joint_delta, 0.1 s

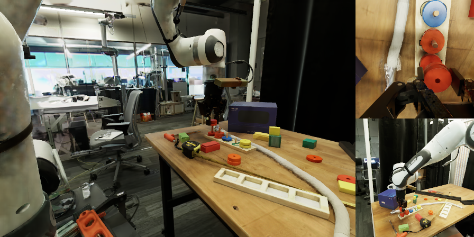R joints 9 26 4 -105 -1 130 -68, 622 146 69, -1 0 -100, -99 14 1, 37. Camera 63 -302 246, 62 75 -22, 76 -65 -3

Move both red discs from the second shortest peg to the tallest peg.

R500501500493499513501463
